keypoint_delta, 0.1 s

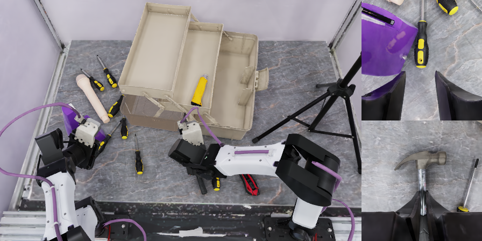R 19 936 376, -14 80 59, 96 -4 28, 8. L -314 885 400, 25 64 72, 89 15 -44, 38. Camera 962, -2 87 50, 100 3 0

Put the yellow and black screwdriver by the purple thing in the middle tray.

R491422479519497509504498501 L500500500496499502504501498
